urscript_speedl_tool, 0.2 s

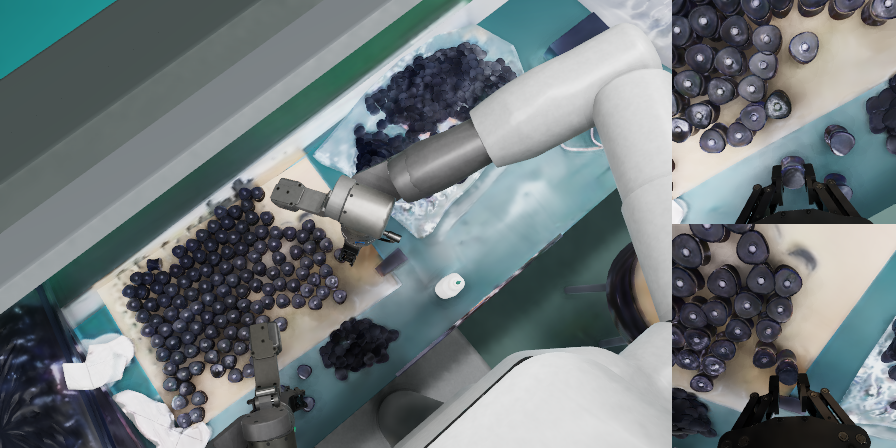R 33 1012 194, 1 100 0, 39 0 92, 18. L -92 1033 -47, -4 98 21, 99 1 16, 20. Camera 1054, 0 98 22, 100 0 0

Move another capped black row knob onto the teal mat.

speedl(in_tool([-0.001, -0.005, 0.027, 0.00, 0.00, 0.00]), a=5) # right
rq_move(215) # right
speedl(in_tool([0.000, -0.002, 0.020, 0.00, 0.00, 0.00]), a=5) # left
rq_move(204) # left
